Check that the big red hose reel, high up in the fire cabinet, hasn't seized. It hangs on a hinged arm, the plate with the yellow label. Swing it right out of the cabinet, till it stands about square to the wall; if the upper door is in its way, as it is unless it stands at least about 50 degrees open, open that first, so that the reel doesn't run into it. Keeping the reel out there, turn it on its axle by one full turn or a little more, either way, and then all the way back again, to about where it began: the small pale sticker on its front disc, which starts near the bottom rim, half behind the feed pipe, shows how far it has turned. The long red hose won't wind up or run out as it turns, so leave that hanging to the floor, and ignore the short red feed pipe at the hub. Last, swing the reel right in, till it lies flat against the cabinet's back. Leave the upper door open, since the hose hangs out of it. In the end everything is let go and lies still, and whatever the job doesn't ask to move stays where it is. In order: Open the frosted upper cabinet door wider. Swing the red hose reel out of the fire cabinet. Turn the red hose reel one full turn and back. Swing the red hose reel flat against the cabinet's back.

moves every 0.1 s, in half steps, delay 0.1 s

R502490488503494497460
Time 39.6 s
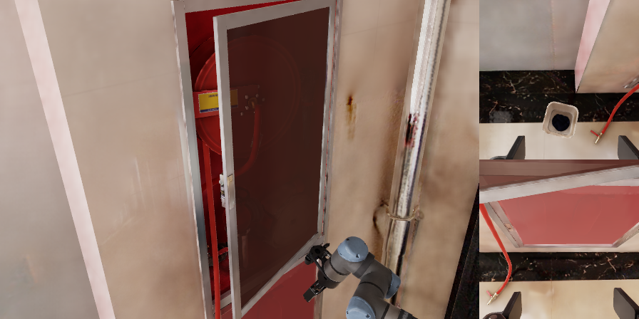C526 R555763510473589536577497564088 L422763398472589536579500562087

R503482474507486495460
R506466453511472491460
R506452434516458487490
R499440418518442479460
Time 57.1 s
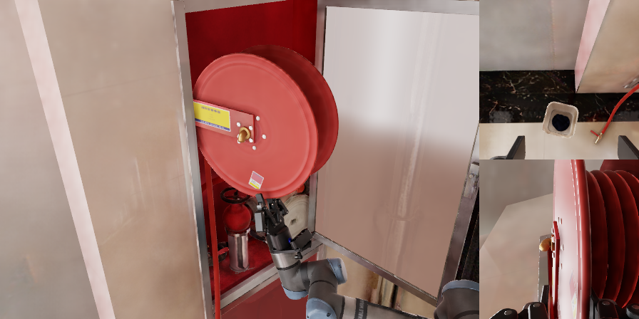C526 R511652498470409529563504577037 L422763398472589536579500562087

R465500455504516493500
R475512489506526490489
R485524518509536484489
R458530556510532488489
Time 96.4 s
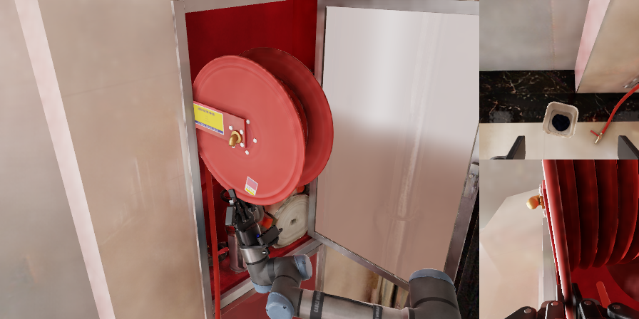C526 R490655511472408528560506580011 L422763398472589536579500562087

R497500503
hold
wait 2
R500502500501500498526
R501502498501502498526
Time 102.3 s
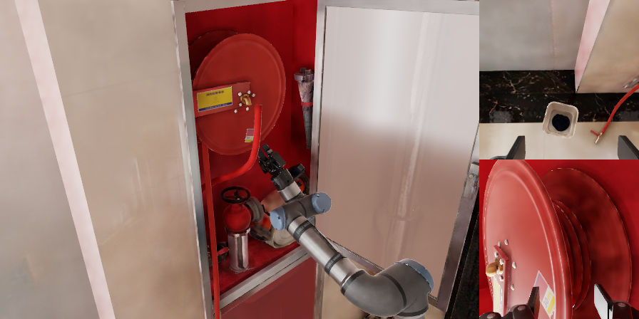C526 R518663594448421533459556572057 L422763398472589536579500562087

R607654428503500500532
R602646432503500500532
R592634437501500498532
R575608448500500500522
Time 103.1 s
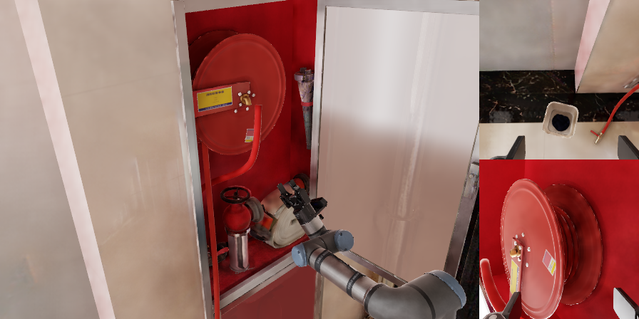C526 R537691582448421533459556572088 L422763398472589536579500562087

R508506491
R505502494
R504500495
R503498497
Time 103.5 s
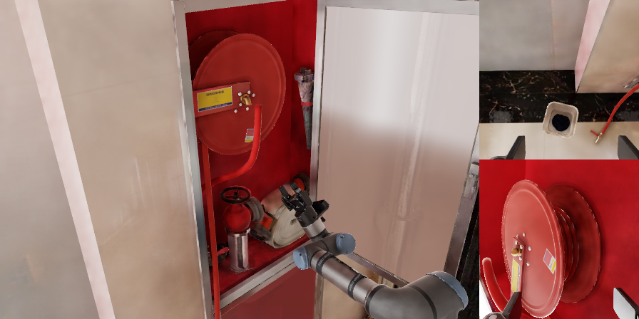C526 R537692582448421533459556572088 L422763398472589536579500562087

hold
hold
hold
hold
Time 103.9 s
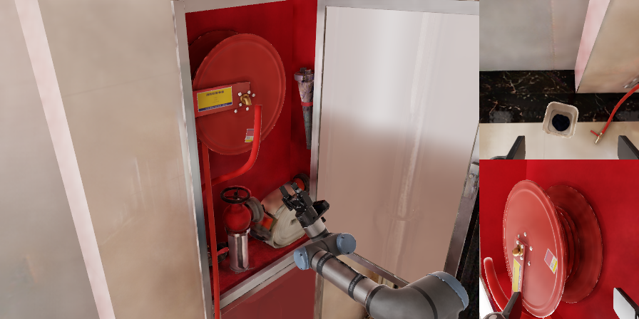C526 R538692581448421532459556572088 L422763398472589536579500562087

hold
hold
hold
hold
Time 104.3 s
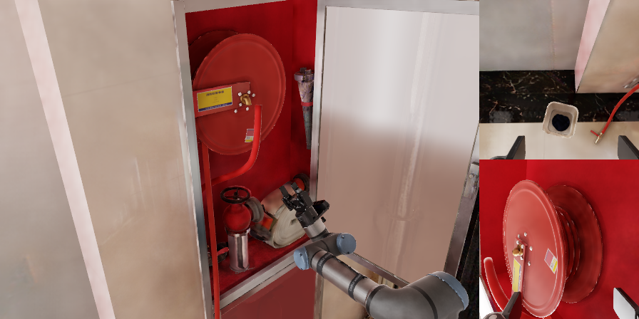C526 R538692581448421532459556572088 L422763398472589536579500562087

hold
hold
hold
hold
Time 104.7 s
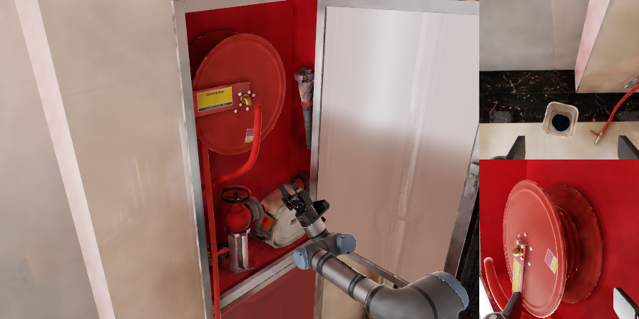C526 R538691581449421532459556572088 L422763398472589536579500562087

hold
hold
hold
hold
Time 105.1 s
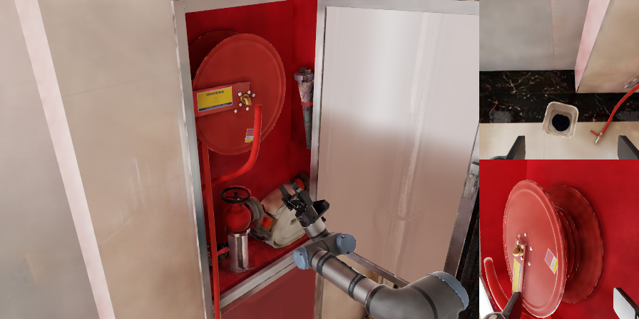C526 R538691581449421532459556572088 L422763398472589536579500562087

done
